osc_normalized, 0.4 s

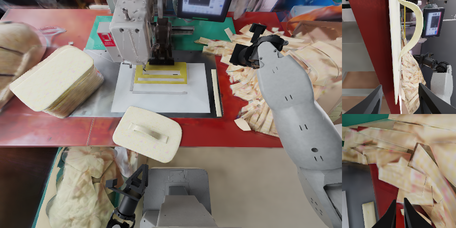R 682 -236 103, 65 -13 -74, -25 -97 -4, 9. L 227 154 12, 94 -34 -2, 1 -3 100, 44. Camera 261 54 516, 35 0 -94, 1 -100 0

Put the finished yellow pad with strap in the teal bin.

[0.032, -0.018, -0.002, -0.001, 0.001, -0.027, 0.78, 0.001, -0.063, -0.038, -0.044, -0.005, -0.003, 0.04]
